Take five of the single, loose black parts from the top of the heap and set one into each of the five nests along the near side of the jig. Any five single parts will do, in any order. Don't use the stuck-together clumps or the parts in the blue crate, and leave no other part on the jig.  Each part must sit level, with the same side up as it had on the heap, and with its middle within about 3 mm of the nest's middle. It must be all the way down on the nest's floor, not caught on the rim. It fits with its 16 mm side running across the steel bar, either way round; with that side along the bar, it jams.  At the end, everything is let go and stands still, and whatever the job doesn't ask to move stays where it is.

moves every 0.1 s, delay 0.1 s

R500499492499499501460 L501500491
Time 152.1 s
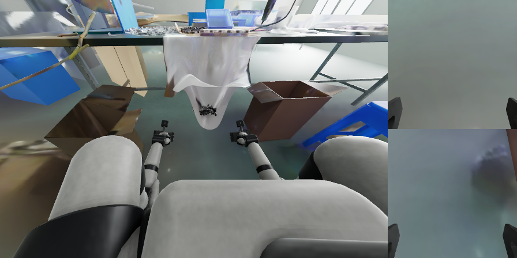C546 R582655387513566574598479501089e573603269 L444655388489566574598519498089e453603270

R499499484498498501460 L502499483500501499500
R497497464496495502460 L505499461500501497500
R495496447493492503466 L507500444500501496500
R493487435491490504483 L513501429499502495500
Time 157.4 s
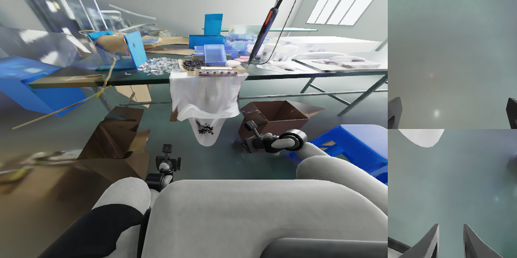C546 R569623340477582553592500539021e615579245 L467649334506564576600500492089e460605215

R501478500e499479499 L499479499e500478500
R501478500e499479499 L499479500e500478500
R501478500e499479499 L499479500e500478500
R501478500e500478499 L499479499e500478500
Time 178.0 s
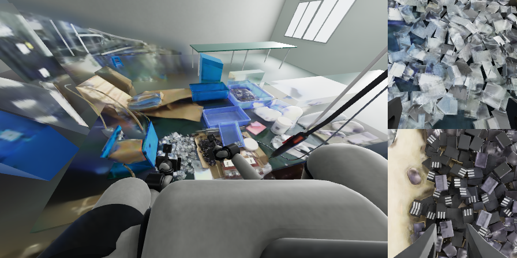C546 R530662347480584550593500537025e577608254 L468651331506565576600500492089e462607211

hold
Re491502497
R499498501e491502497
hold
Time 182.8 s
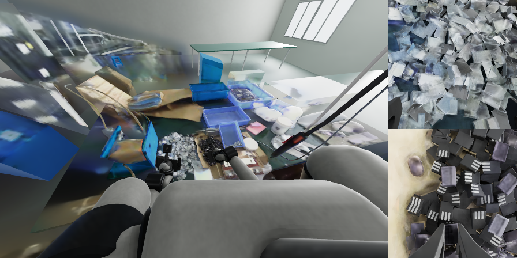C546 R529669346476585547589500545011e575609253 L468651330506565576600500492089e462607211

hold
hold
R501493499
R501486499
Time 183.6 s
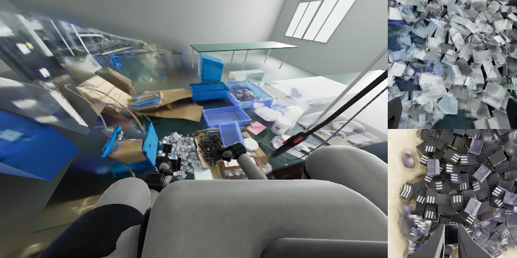C546 R538661344474586544589504545010e582607250 L468651330506565576600500492089e462607211

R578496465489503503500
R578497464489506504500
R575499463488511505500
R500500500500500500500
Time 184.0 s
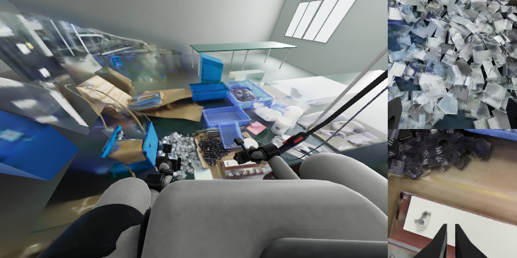C546 R570659333472590535592515536006e596601240 L468651330506565576600500492089e462607211

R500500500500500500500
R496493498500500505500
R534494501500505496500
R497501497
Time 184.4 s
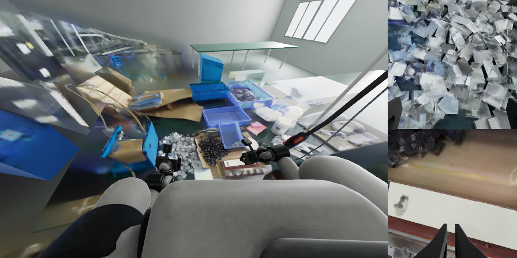C546 R576658333473590535593515533006e598599238 L468651330506565576600500492089e462607211

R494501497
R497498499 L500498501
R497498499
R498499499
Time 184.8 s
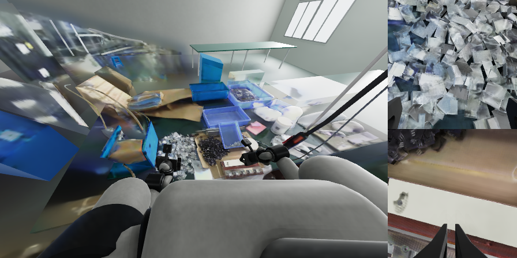C546 R575659332472590534593516534006e599599238 L468651330506565576600500492089e462607211

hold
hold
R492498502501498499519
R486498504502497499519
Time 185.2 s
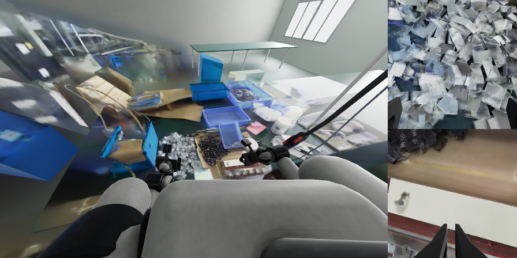C546 R574659332472590533593516534010e598600238 L468651330506565576600500492089e462607211

R472497511505495497511
R464494519508495495500
R451494522509501496500
R451494524510509495500
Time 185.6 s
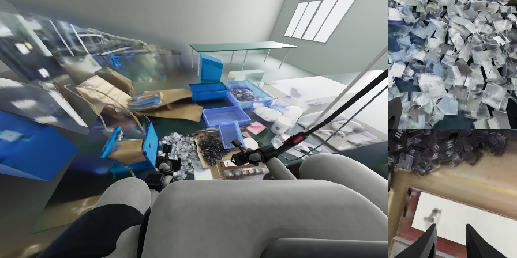C546 R561660334473589536591511540025e593602240 L468651330506565576600500492089e462607211

R454497522509516496500
R459502517507520496500
R477509510504516497500
R486513503502508500500
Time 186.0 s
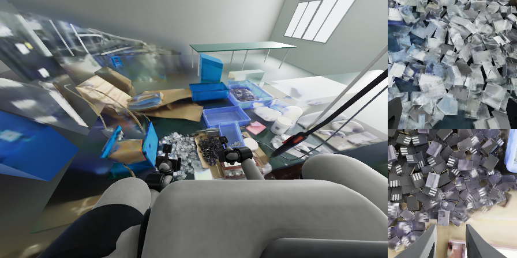C546 R543660341487585550598502521025e573611242 L468651331506565576600500492089e462607211

R504510502501504498500
R505506501e484501496
R504501502e486501496
hold
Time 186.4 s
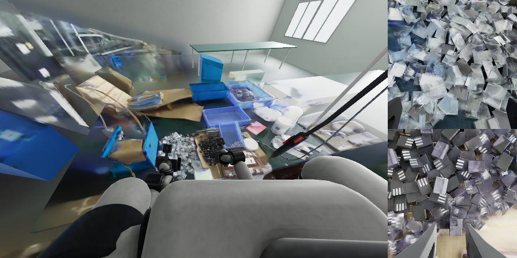C546 R542664342491585552599500517025e565613241 L468651331506565576600500492089e462607211

R502498500
R503497501
R503498501
R503498501
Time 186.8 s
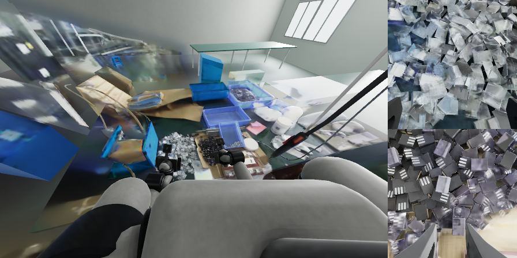C546 R542665342491585552599501517025e564613240 L468651331506565576600500492089e462607211

R501498500
R501498500
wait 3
R501503500
R501506500
R500507500
R500507499e490500497
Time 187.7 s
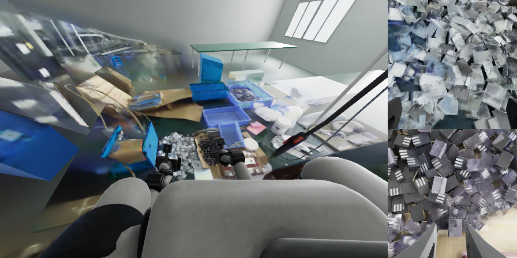C546 R542665342491585552599501516025e564613240 L468651331506565576600500492089e462607211

R500507499e488500496
R498507499
R498506500
R500503500
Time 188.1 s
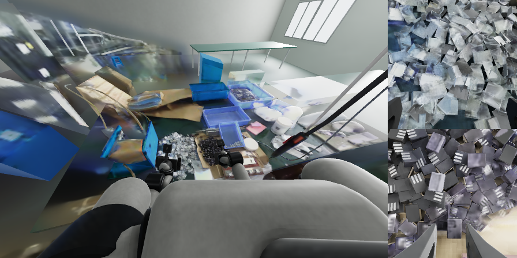C546 R543668342492585552599500516025e561613239 L468651331506565576600500492089e462607211

hold
hold
hold
R499500501500500500484
R499500500500500500484
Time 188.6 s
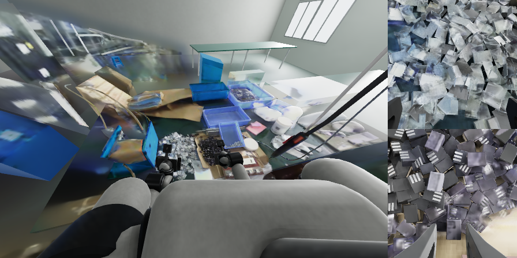C546 R543669342492585552599500516021e561613239 L468651331506565576600500492089e462607211

R499499500500500500492
hold
hold
hold
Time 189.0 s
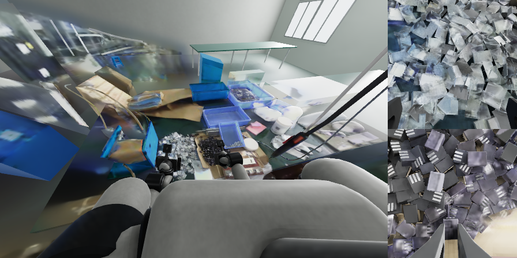C546 R543669342492585552599500516011e561613239 L468651331506565576600500492089e462607211

R500492500500499501500
R501485500
R519481492497493502500
R538481484494488504500
R566485477492488503500
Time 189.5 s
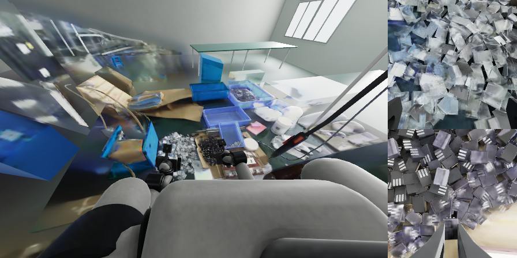C546 R546665339485586548598505522011e567612238 L468651331506565576600500492089e462607211

R571486473491488505500
R573491468489494505500
R572495466488500505500
R563499467489508507500
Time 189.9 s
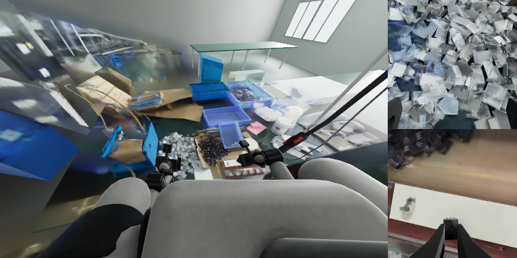C546 R575660330474590536594516530011e590605234 L468651331506565576600500492089e462607211

R559501470490512507500
R546505474492513506500
R536505480494512505500
R518508489496507504500e505495498
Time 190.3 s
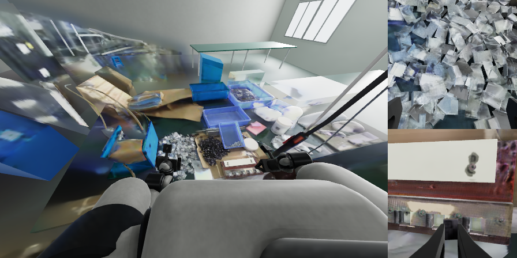C546 R598660320472591530596525512011e596601229 L468651331506565576600500492089e462607211

R507512495498504503500e504496500
R501509499
R500504500
hold
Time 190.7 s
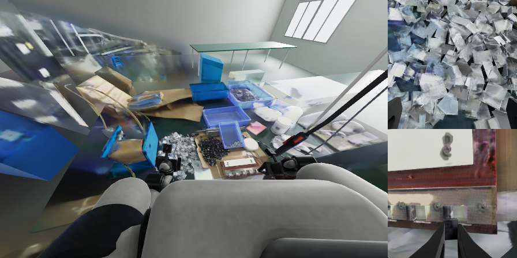C546 R601664318470591529595530506011e596600229 L468651331506565576600500492089e462607211

hold
hold
hold
hold
hold
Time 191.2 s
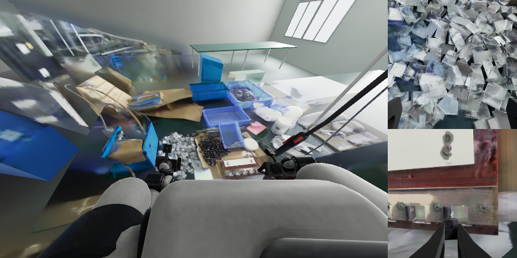C546 R601665318470591529595530506011e596600229 L468651331506565576600500492089e462607211

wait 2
R500501501
R500504502
R500504503
R501502504
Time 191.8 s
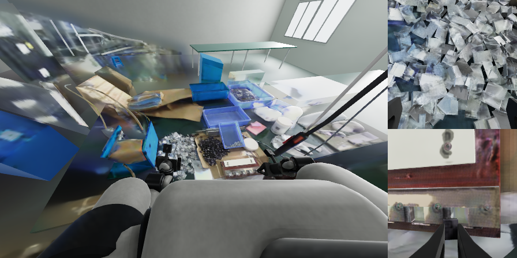C546 R601666318469591528595530506011e596600229 L468651331506565576600500492089e462607211

R502501504
R502500504
R502499504
R502499503
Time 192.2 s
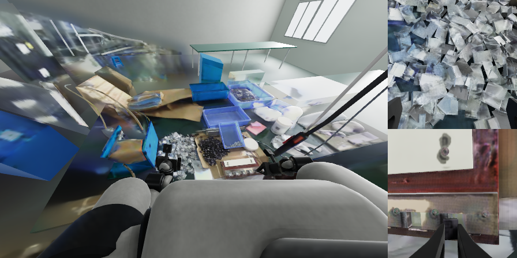C546 R601667319469591529595530507011e597600230 L468651331506565576600500492089e462607211

R502499503
R501499502
hold
hold
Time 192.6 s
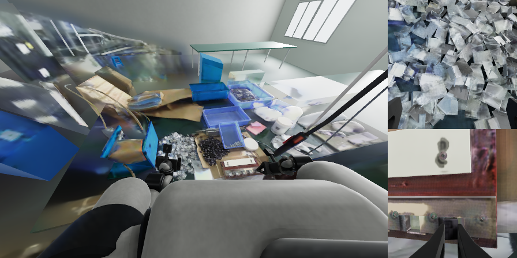C546 R601667320469591529595530506010e597600231 L468651331506565576600500492089e462607211

hold
hold
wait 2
R501499502
R502499502
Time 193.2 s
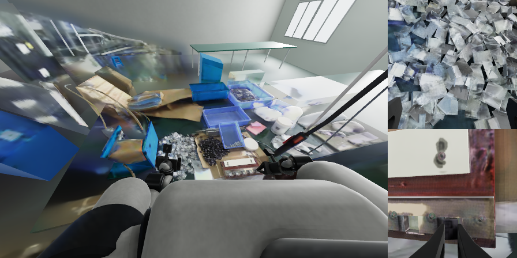C546 R602667320470591529595530507010e597600231 L468651331506565576600500492089e462607211

R502499503
R503498503
R502498502
R501497502
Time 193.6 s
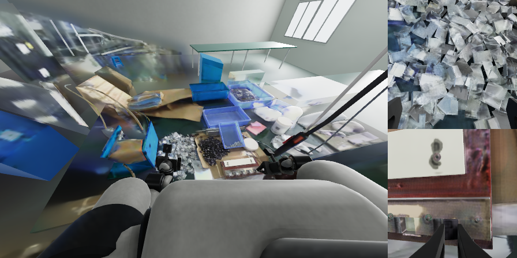C546 R602668320470591529595530506010e597600232 L468651331506565576600500492089e462607211

R501497502
R501497501
R501497501
R501497501
R501498501
R501498501
R501498501
R501498501
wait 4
R500499499500500500508
R500499500500500500508
R499499499500500500506
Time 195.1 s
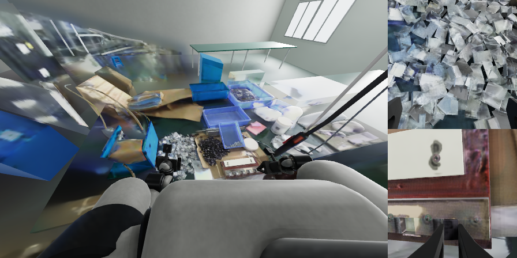C546 R603668321470591529595529507014e597600232 L468651331506565576600500492089e462607211

hold
hold
hold
R499494500
R497488501500499499500
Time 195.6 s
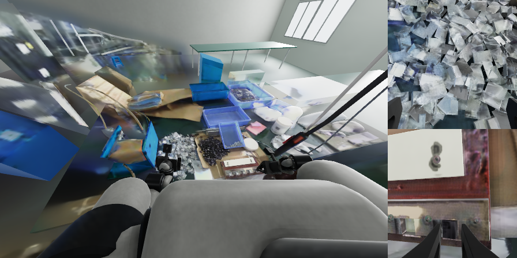C546 R603667321470591529595529507017e597600232 L468651331506565576600500492089e462607211

R482485508502494498508
R467486514503489497508
R446490521504484496505
R438489529507483494500
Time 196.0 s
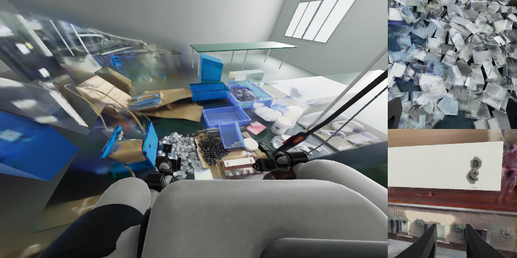C546 R593664324469591528595527517024e597600234 L468651331506565576600500492089e462607211

R430488536509483494500
R427489539510485495500e491502534
R423489541511488496500
R426490541511491496500
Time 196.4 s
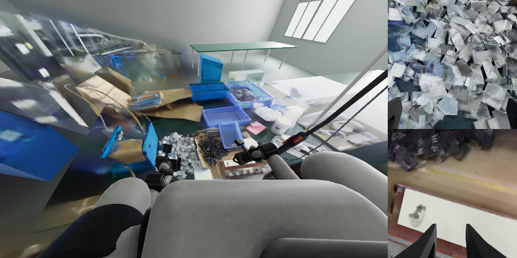C546 R564662336470590530590516541025e594602244 L468651331506565576600500492089e462607211

R428493539510494497500
R431493537510497498500
R443494532509499498500
R449495526507500499500
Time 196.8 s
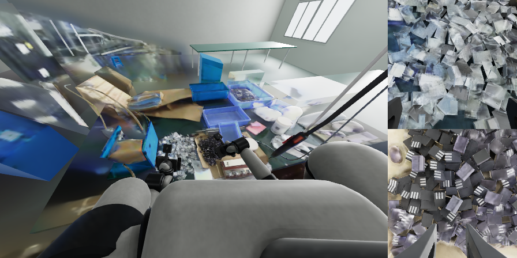C546 R537661348472588539587506550025e581605257 L468651331506565576600500492089e462607211

R462498521505501500500
R468499517504500500500
R483504509
R492507504
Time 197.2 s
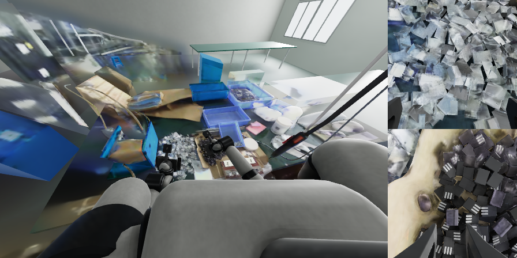C546 R523663355473586544587502550025e571607262 L468651331506565576600500492089e462607211

R499505502
R499502501
R497498502
R497498501
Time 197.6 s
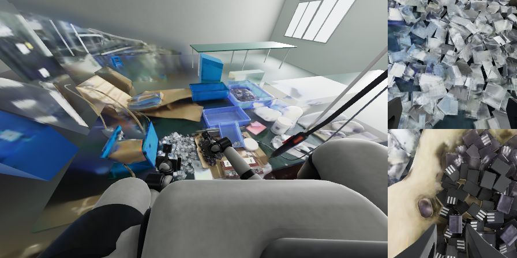C546 R523665355473586544587501550025e570607263 L468651331506565576600500492089e462607211

R497497501
R498497501
R498497501
R498497501
R498498501
R499498500
hold
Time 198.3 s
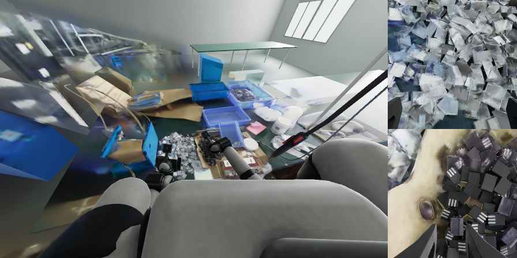C546 R522665356473585545587501550025e570607263 L468651331506565576600500492089e462607211

hold
R500504500
R500506501
R500508500
R499504501
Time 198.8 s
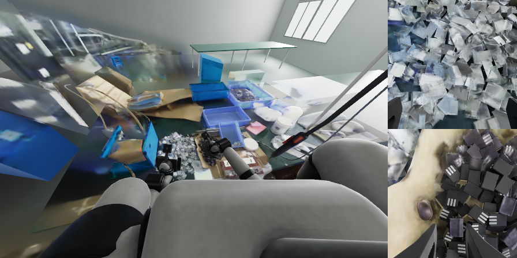C546 R522667356473585545587501550025e569607263 L468651331506565576600500492089e462607211

R499504501
R499505501
R500505501
R500502501
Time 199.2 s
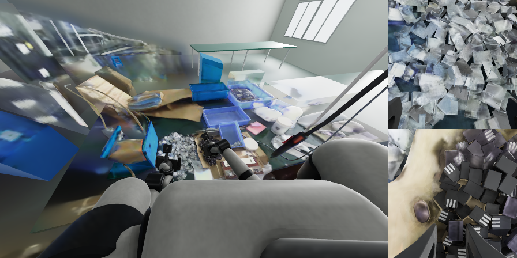C546 R522669356474585545587501549025e569607263 L468651331506565576600500492089e462607211

hold
R500498501
R500498501
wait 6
R500499500500500500484
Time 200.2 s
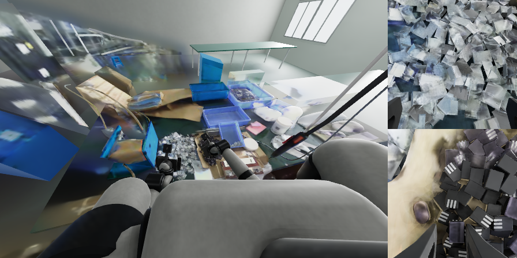C546 R522670356473585545587501550025e569607263 L468651331506565576600500492089e462607211

R500499500500500500484
R500498500500500500493
hold
R500499500500500500495
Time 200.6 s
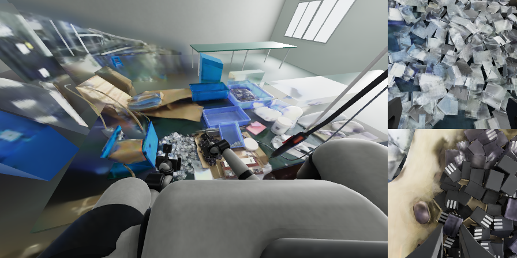C546 R522670356473585545587501550014e569607263 L468651331506565576600500492089e462607211

R500499500500500500495
hold
R501492500500500500504
R501485499
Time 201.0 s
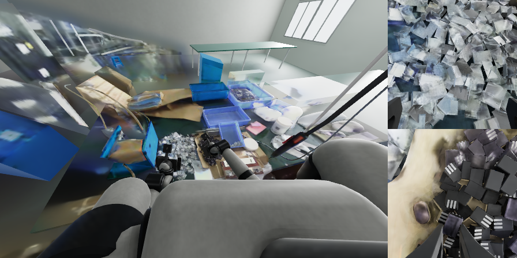C546 R522670356473585545587501550014e569607263 L468651331506565576600500492089e462607211

R518482489498500501500
R535485478495501502500
R560493464491502501500
R569498454488503502500
